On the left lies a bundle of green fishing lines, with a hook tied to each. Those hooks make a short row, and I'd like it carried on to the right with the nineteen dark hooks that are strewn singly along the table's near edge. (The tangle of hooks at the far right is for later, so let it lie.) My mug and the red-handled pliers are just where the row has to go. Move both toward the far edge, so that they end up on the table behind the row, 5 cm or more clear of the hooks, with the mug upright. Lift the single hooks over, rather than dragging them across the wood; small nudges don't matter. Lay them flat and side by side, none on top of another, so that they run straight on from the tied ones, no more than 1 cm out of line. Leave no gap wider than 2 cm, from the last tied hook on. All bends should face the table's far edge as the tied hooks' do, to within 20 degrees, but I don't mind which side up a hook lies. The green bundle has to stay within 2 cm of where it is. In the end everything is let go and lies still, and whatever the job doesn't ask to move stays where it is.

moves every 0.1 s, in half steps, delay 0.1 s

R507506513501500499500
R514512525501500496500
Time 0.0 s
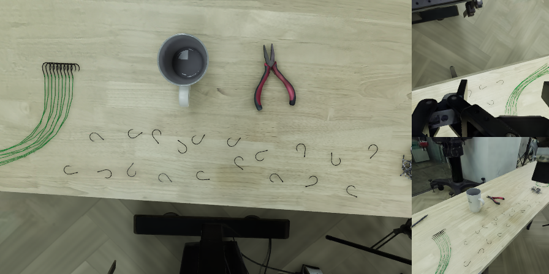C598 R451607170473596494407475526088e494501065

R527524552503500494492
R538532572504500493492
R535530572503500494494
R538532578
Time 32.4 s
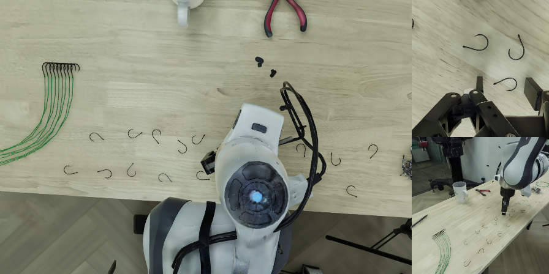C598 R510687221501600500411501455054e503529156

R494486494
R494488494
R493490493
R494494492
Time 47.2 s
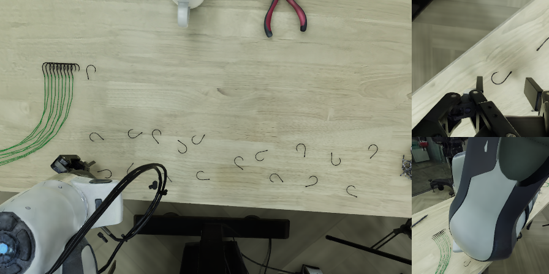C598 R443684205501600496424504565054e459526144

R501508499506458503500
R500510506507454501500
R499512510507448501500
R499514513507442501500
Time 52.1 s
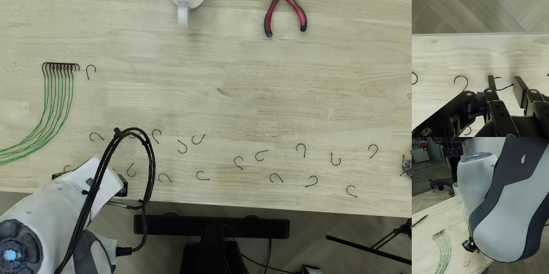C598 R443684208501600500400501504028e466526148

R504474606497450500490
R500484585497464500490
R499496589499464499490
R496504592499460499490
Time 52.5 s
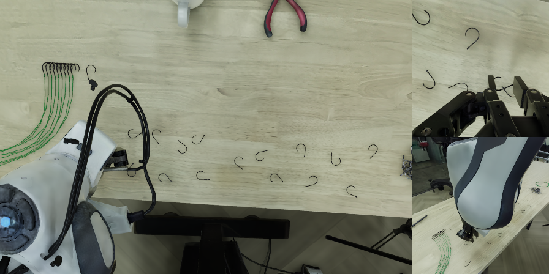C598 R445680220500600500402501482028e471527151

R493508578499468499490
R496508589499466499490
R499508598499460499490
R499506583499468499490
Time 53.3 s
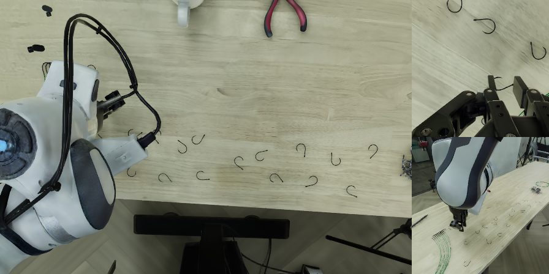C598 R445681240501600501417501445028e475536159

R499510578499464499490
R499512569499464499490
R497514562499464499490
R497510554499468499490
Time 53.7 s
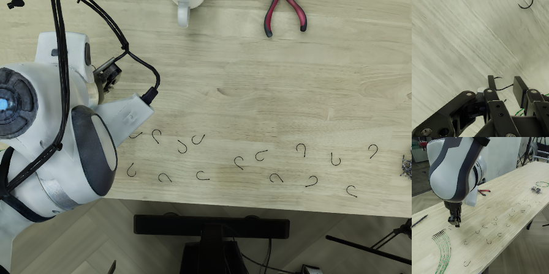C598 R446682248500600501429501429028e478542163

R497514548499466499490
R499518541499464499490
R499518535499468499490
R500520528499462499490
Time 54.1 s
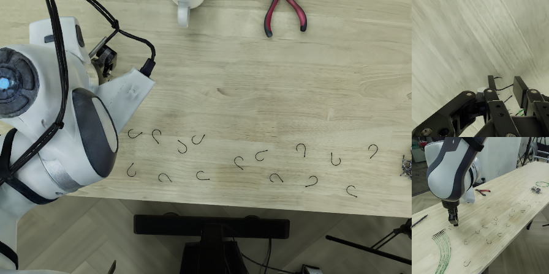C598 R446684252500600501443500418028e479546165

R501520524499456499490
R501516521500450497490
R500512520500448497490
R500508520499464499490
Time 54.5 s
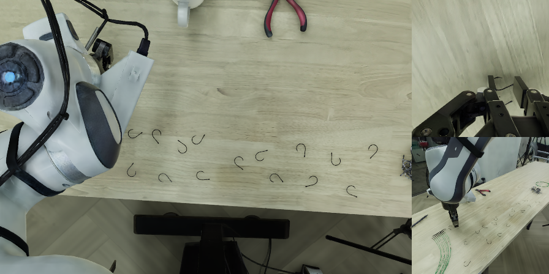C598 R446687253500600501465501406028e481549166

R500506517499480499490
R501504518499490499490
R503504517
R501502516
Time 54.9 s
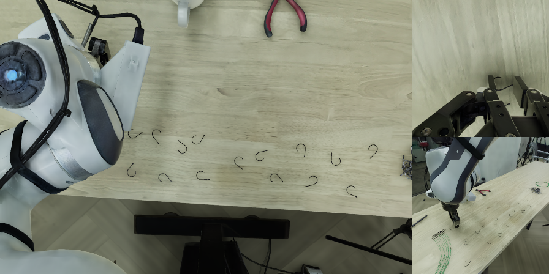C598 R446687253500600500473500404028e481550167

R501502516
R501500516
R503500517
R501500516
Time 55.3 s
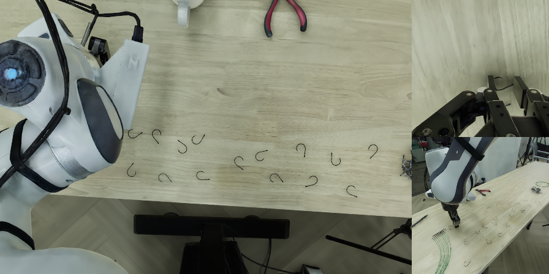C598 R446687254500600500474500403028e481551167

R501502510
R500504506
hold
hold
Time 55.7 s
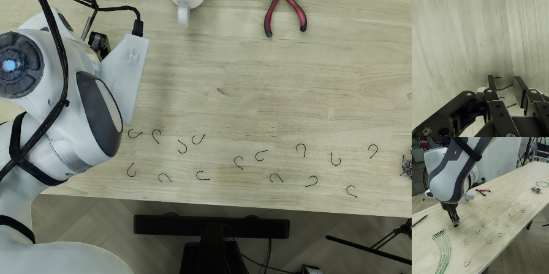C598 R446688256501600500474500404028e481552168

hold
hold
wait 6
R500496497500500500526
R500496497500500500526
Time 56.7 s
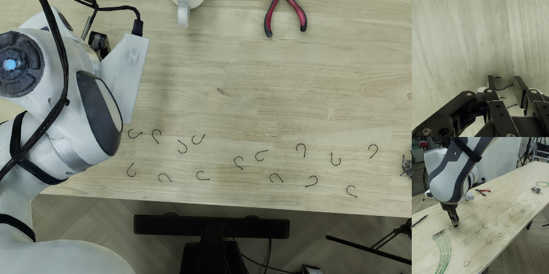C598 R446688256501600500474500404028e481553168

R501480493500500500526
R504464487500500500519
R511460458500500500510
R520460426
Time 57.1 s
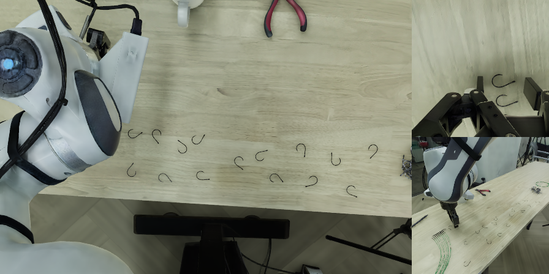C598 R446686256500600500474501403054e482550167

R523466412
R525474401
R527480394504500501500
R527484388
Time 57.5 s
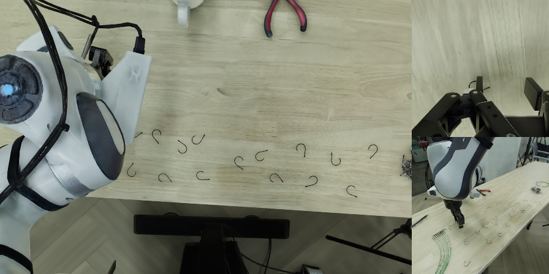C598 R448683245501600498476499403054e483542164

R524486405
R524484405
R524484405
R528484398506502500500
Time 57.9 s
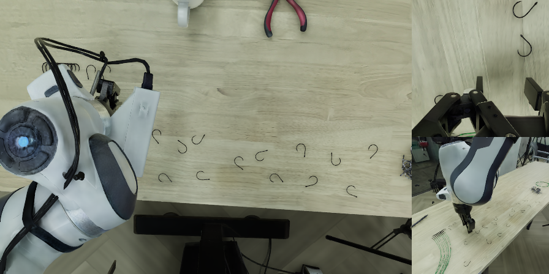C598 R451683231501600498477498403054e485535160

R525484418
R527486417506502500500
R528488418507504501500
R528490421507504501500
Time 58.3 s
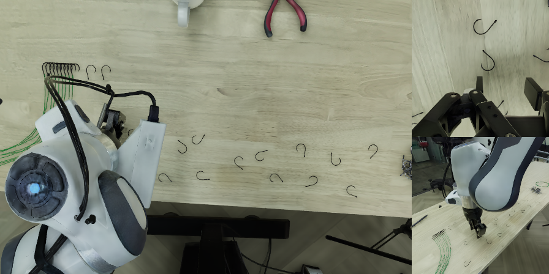C598 R453683219501600498478498402054e486529156

R527496428507504501500
R524498439506504500500
R520498452506504500500
R514498463507504501500
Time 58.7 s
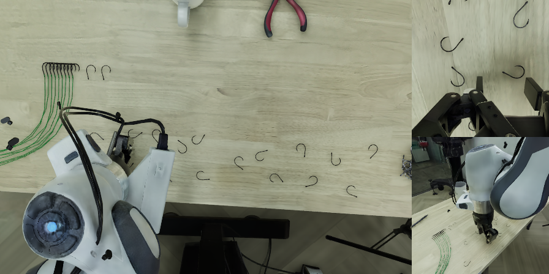C598 R456685209501600497479498402054e486526154

R508502477507502501500
R506504489507502501500
R504506496507502501500
R503508500507504501500
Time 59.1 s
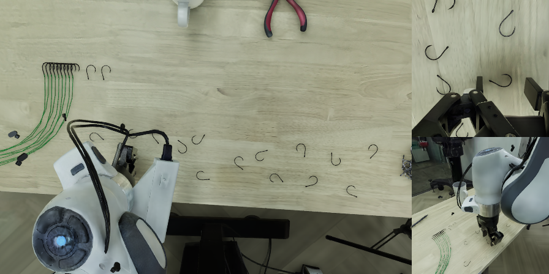C598 R457686206501600498480498402054e486526154

R501510501507504501500
R501512501506504500500
R500512503506504500500
R500512503507504501500
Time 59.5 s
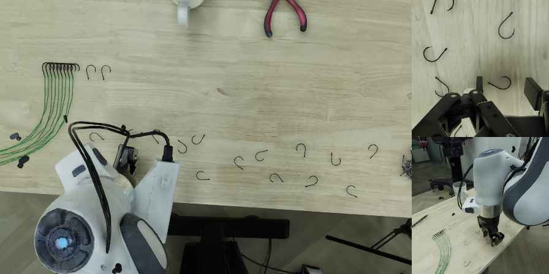C598 R458687206502600498480498402054e486526154

R500510506507504501500
R500510506506504503500
R500508506506504503500
R500506508506504503500
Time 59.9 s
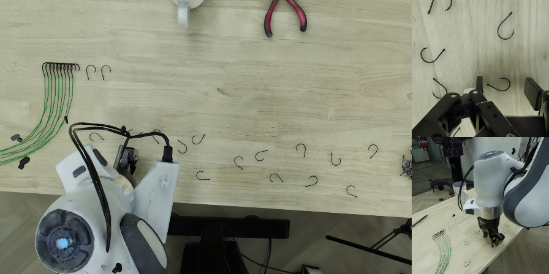C598 R458688205502600498480498402054e485527154

R500506508506504503500
R500506508506504503500
R500506506504504501500
R501504501
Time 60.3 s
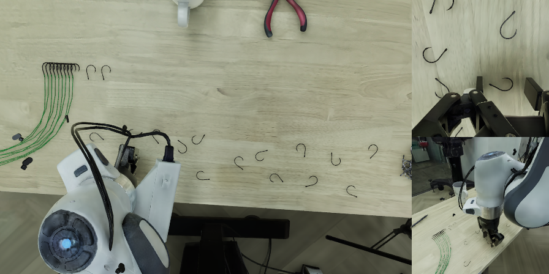C598 R458688206500600500479500402054e485527154

hold
hold
hold
hold
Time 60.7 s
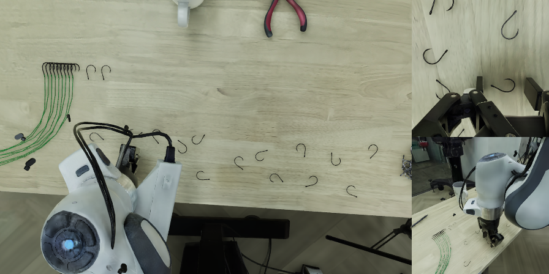C598 R458689207500600500478500402054e485528155

hold
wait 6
R500496500500500500460
R500496500500500500460
R500496500500500500460
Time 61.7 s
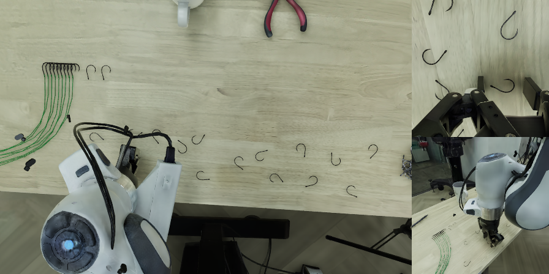C598 R458689207500600500478501402042e484528155

R500498497500500500460
R500500497500500500468
R500500497500500500472
R500500500500500500472
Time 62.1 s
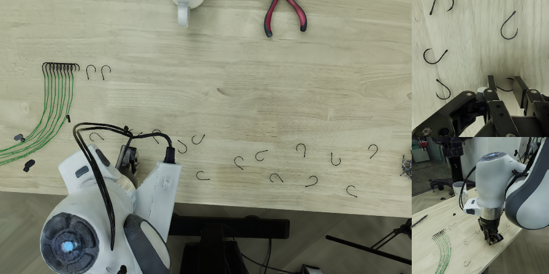C598 R458688206500600501478501402028e485527154

R500500500500500500472
hold
R500496500
R500492500
R499486501500516500490
R499480501500532500490
R499476504500544500490
R499472507499552499490
